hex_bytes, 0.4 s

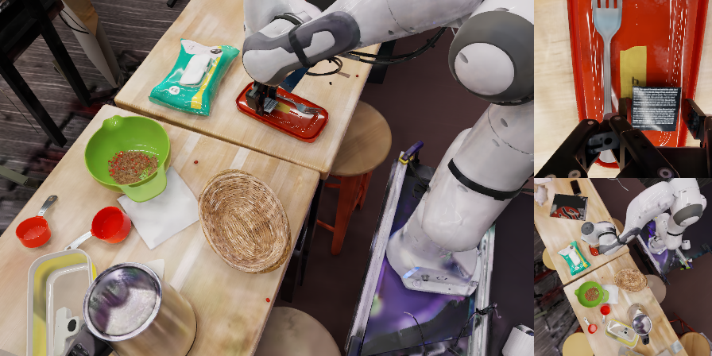R -7 821 715, 0 100 0, -53 0 -85, 57. Camera 848, 0 86 52, 100 1 0

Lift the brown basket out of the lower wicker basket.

84485A5A17E57F28445DC
